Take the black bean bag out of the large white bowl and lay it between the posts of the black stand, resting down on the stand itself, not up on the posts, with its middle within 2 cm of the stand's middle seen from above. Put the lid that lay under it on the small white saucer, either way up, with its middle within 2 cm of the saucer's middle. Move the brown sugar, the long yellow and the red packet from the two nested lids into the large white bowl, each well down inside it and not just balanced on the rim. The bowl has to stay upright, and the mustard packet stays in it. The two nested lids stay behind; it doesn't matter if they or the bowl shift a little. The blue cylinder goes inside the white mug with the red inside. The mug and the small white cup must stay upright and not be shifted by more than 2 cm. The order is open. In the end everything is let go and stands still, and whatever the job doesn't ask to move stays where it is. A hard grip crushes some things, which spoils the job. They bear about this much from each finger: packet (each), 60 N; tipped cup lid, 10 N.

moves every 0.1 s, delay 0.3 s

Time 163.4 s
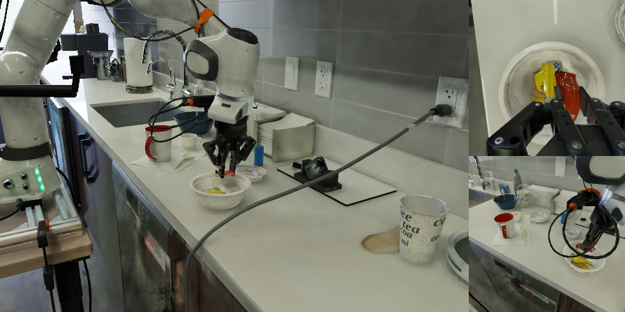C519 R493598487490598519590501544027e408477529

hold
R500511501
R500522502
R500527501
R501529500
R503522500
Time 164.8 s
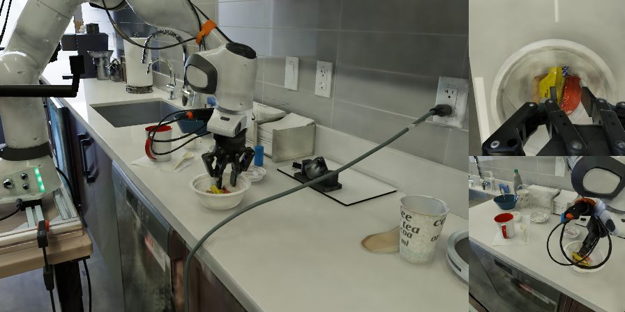C519 R493606488490598519590501544038e410480529

R501501498
R501500499
R502499499
R502498499
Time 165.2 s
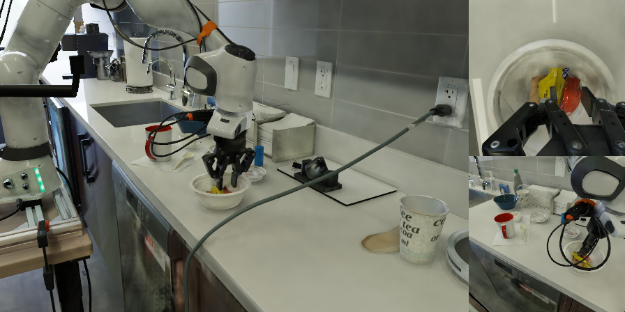C519 R493607488491598519590500544038e411480529

R502486500
R501475500
R505462516500493500518
R506452534500486500518
R510455554500473499515
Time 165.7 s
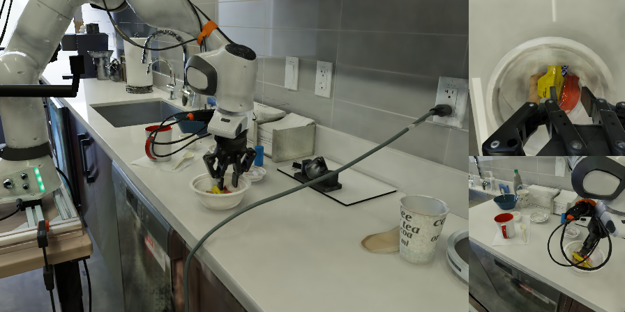C519 R495605487492598518590499544038e410479530

R512462566499464498505
R512474568499457497500
R511484564498454497500
R510491557498453496500
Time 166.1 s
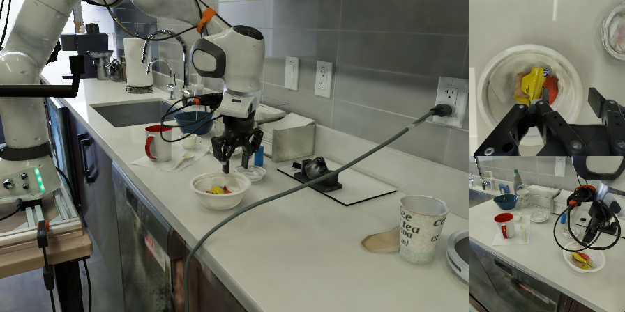C519 R501594498492598516579497561056e407477532

R511494552497453496500
R513495549497453495500
R516495549497453494500
R518496551497453493500
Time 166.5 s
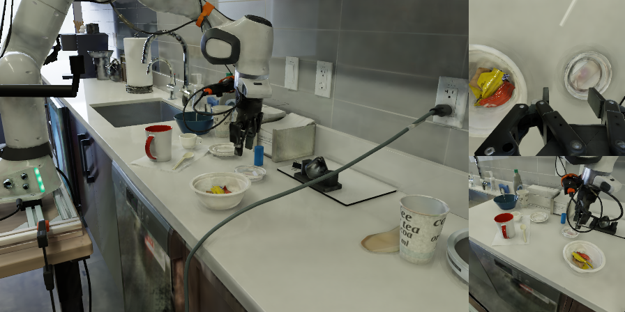C519 R506591518491599510542495591055e405476537

R520497552496453493500
R521499555496454494500
R523502557496456494500
R522505549496465495500
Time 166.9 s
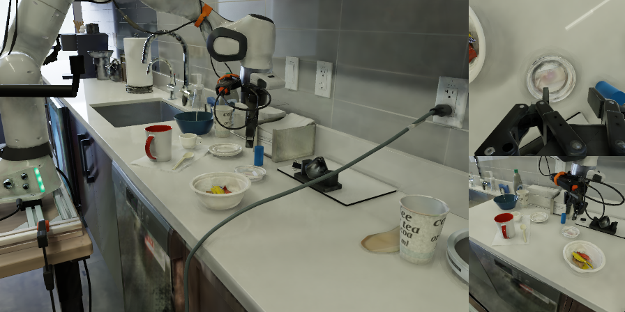C519 R511590535494600505495494600055e405477540

R520507541496473496500
R515512523496483497500
R511516510497490498500
R507512501497495499500
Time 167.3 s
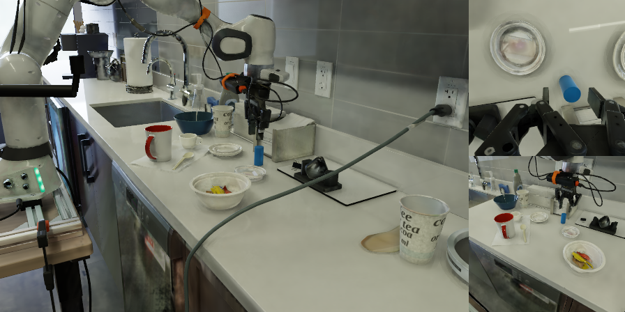C519 R516592552498600503458497591055e406479544

R505507498498497499500
R504501498
R504497499
R503496499
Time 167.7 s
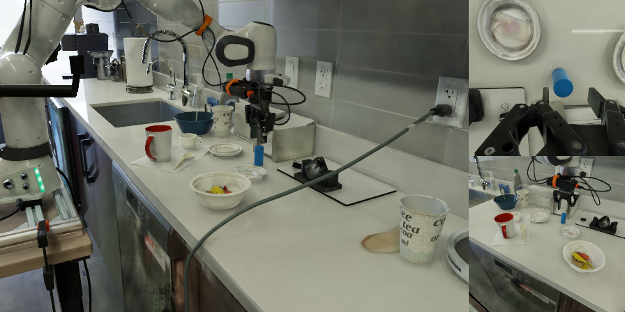C519 R518596554498600501452498588055e409482546

R502497500
R501498500
hold
hold
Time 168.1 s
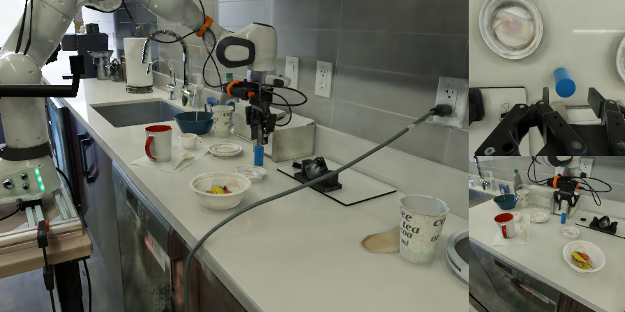C519 R519596554499600501451499587055e409483546

hold
R499498500
R499498500
R499498500
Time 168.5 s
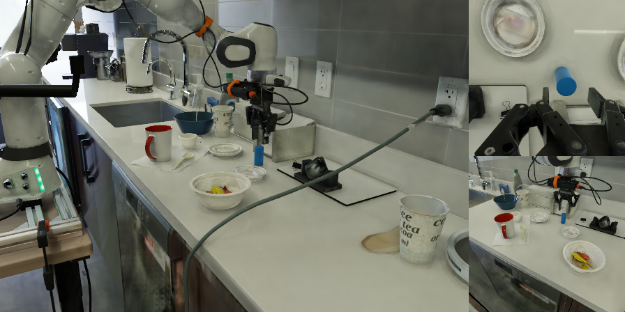C519 R519596554499600500450500587055e409483546

R499498500
R498498500
R498499500
R498499500
R498500500
R498500500
R498500500
R498500500
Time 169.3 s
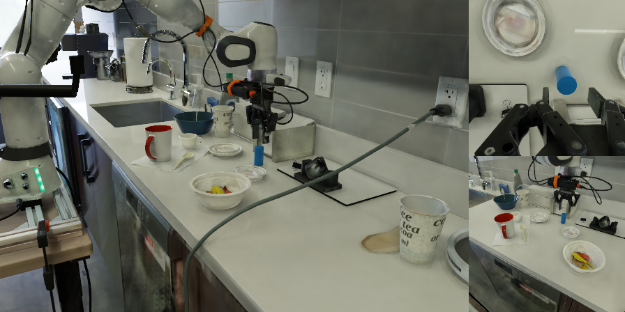C519 R520595554500600500450500587055e409483546

R498500500
R498500500
R498500500
R498500500
R497509500
R497517501
R498522501
R502524500
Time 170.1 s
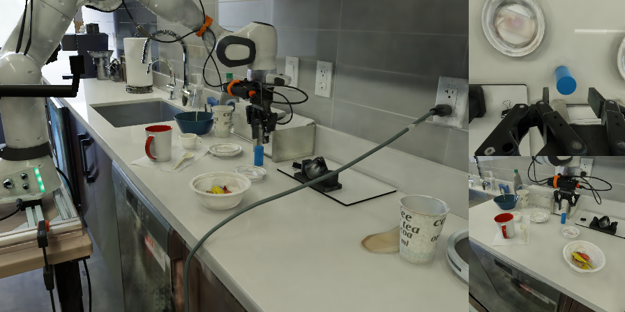C519 R519596554499600500450500587055e409483546

R505519500
R507514500
R508510500500500499460
R508507501500500498460
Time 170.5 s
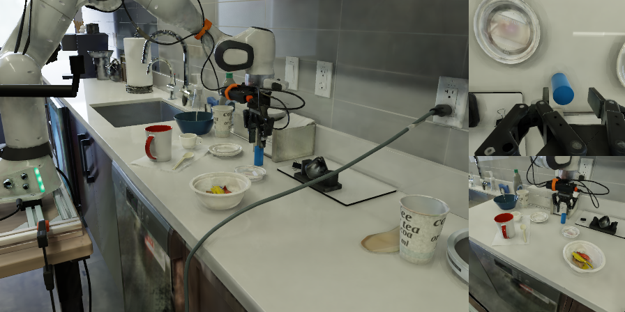C519 R517600554498600500450499587055e409483546

R509507501500500498460
R508506501500500499460
R506505501500500499469
R505505501500500500472
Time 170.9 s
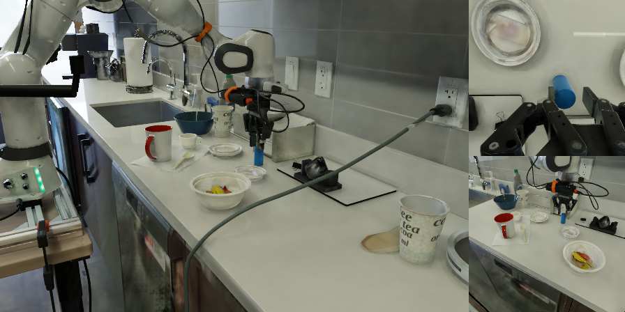C519 R517601554499600500450500587032e410484546

R504505501500500500472
R503505500500500500472
R501505500
R500505499
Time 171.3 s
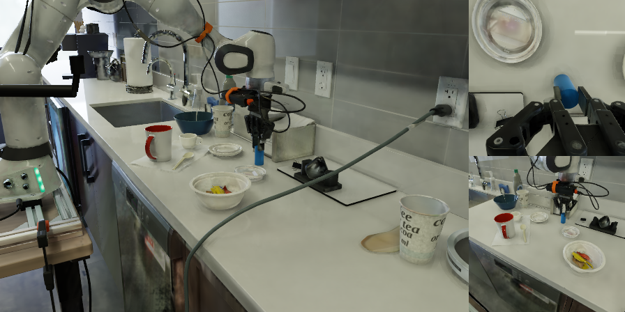C519 R518601554499600500451500587029e410484546

R500505499
R500505499
R500492499
R499479499
R496455499
R492432499
R473415501
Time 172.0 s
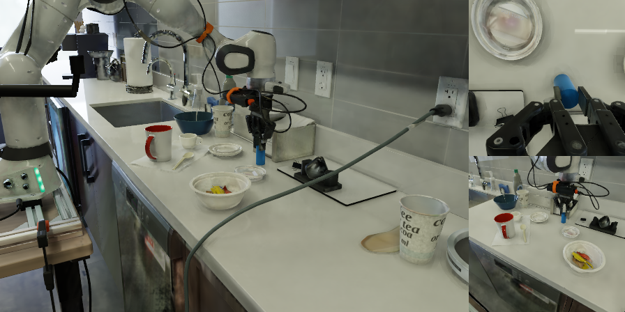C519 R519601555500600500451500587029e410484546

R456406502
R431417504
R411433505
R395455505499500503490
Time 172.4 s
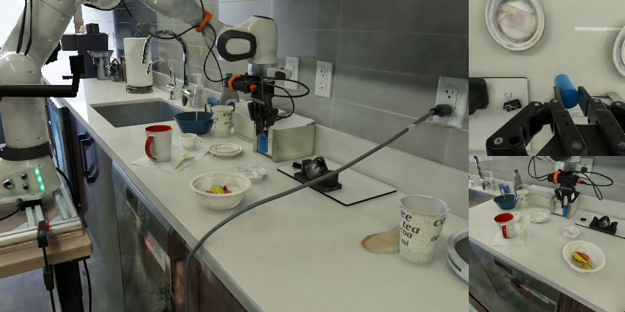C519 R520585556501600500450500587029e404478544

R386471504500500503490
R382484504
R382490503
R384494504
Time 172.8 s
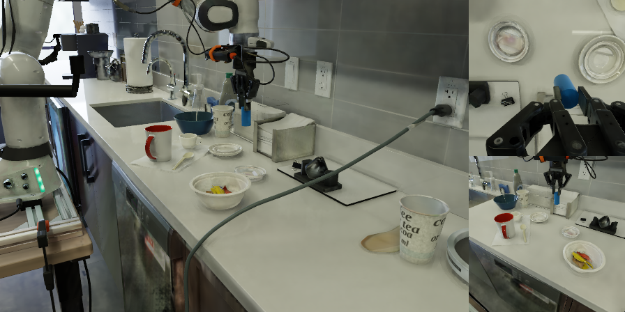C519 R500569560500600499451501587029e388466537

R385495506
R389496506
R392497506
R407500503501499497490
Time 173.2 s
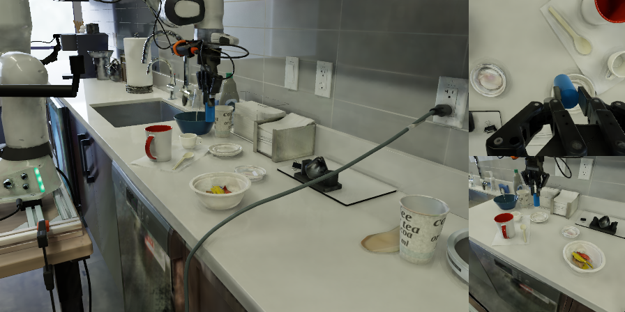C519 R472568562497600498451500587029e368458525

R421503501501499497490
R446509497501499497490
R465514495
R480512494
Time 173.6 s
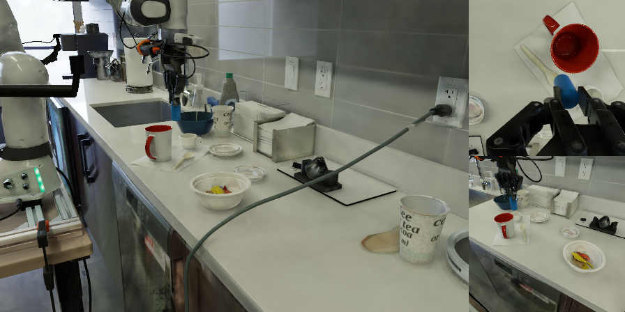C519 R446568566497600499451499587029e352456514

R487507495
R491502495
R492499495
R492499495
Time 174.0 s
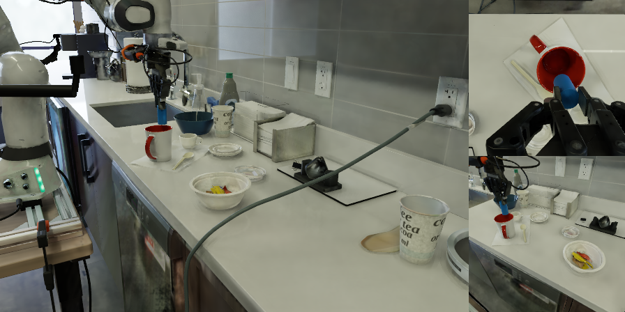C519 R439572566498600500451499587029e347457509

R492499495
R492499496
R493498498
R495498500
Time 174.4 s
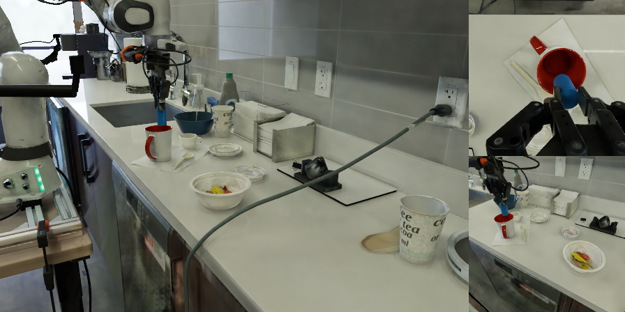C519 R439572566498600499451500587029e346457509

R498499500
hold
hold
R502501500
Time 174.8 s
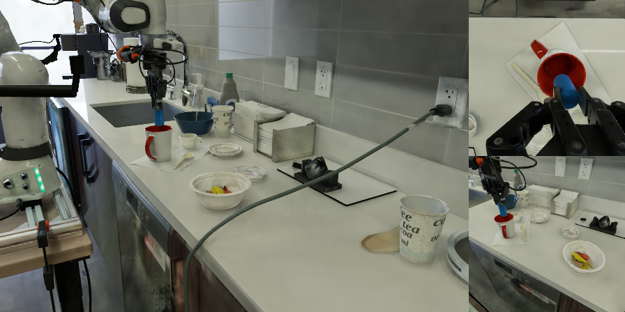C519 R437571565500600500450500587029e344458507

R502501500
R502501501
R502501501
R502501501
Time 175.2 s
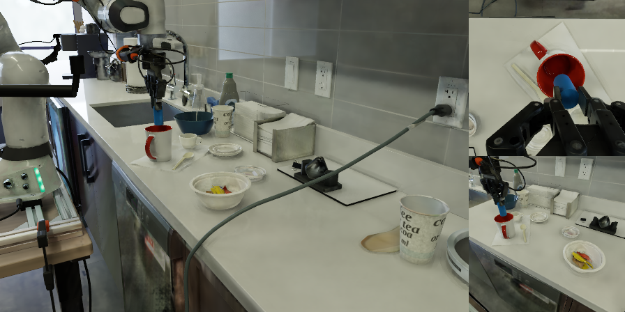C519 R437571565500600500450500587029e344458506

R502501500
R502501500
R502500500
R502500501
R502499501
R502499501
hold
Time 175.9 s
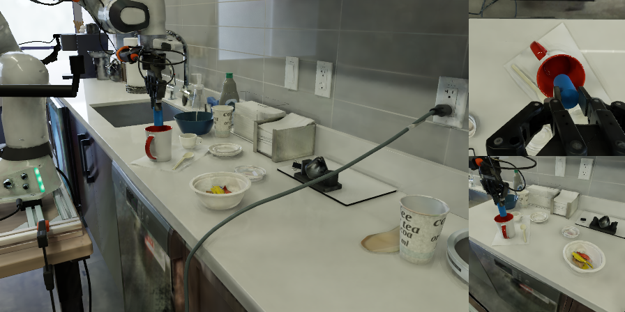C519 R437572565499600500450500587029e344458506

hold
hold
hold
hold
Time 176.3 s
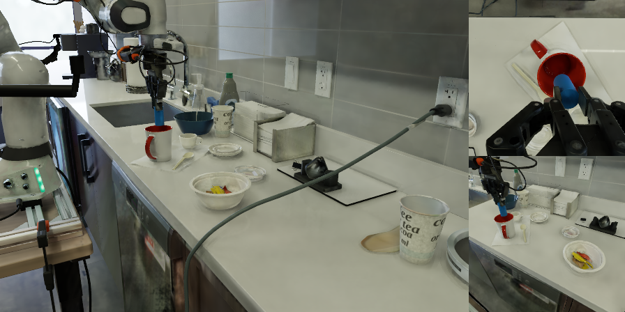C519 R438572565499600499450500587029e345458507

R499511500
R499522500
R499536500
R498546499
R497551498
R497552498
R497545498
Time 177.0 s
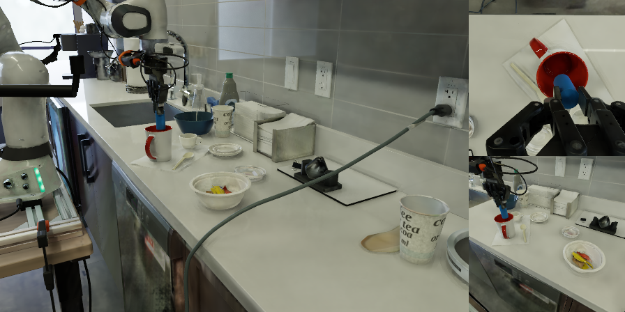C519 R438578566500600499451500587029e348457510

R497537498
R497528499
R497523499
R496515500
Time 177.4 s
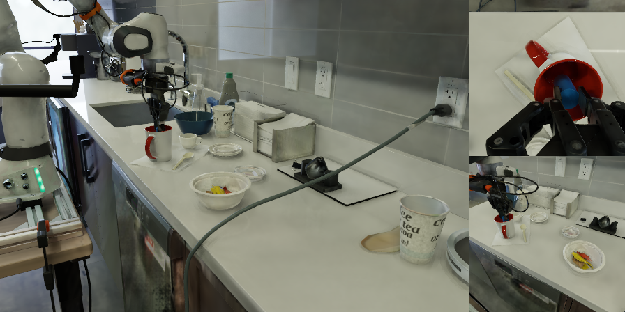C519 R438592565500600498451501587029e356456517

R496509500
R495504500
R495502500
R495501500
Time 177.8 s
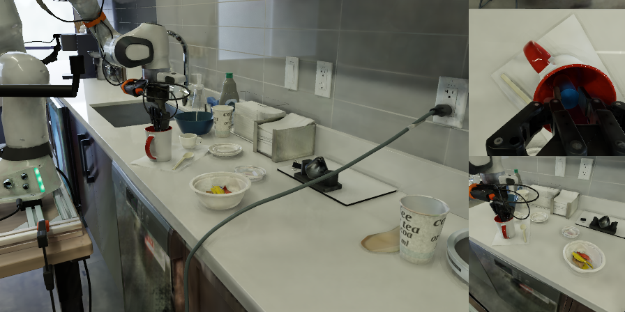C519 R439597565500600497451502587029e360456520

R495501500
R495501500
R496500500
R497499500
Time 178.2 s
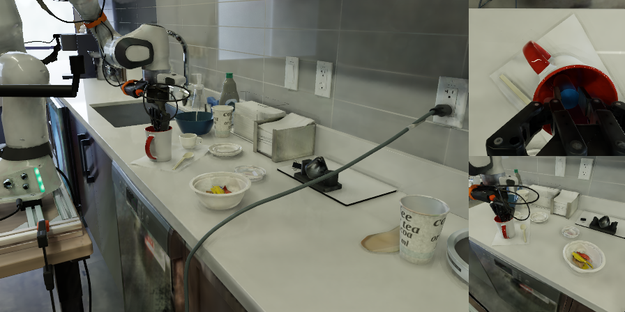C519 R438598565500600498450501587029e361456521

R498498501
R499498501
R499498500
hold
